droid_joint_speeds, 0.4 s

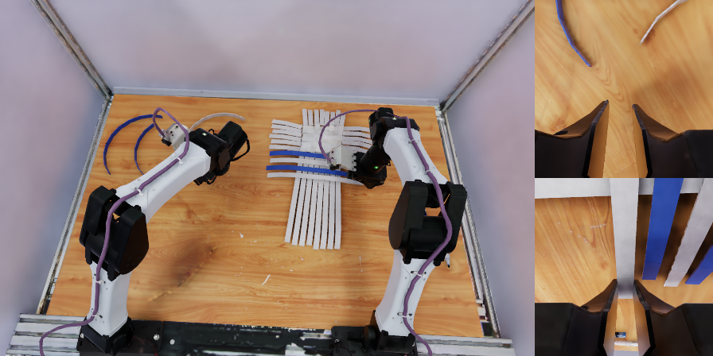R joints -3 129 104 -68 -8 -87, 414 -334 27, -6 14 -99, 99 -11 -8, 14. L joints -31 127 105 -66 -45 -86, 418 163 76, 36 60 -71, 84 -55 -3, 24. Camera 49 -48 855, 41 1 -91, 2 -100 0

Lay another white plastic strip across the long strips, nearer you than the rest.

[0.00, 0.00, 0.00, 0.00, 0.00, 0.00, 1.00, 0.25, 0.00, 0.09, -0.15, 0.38, -0.38, 0.72]
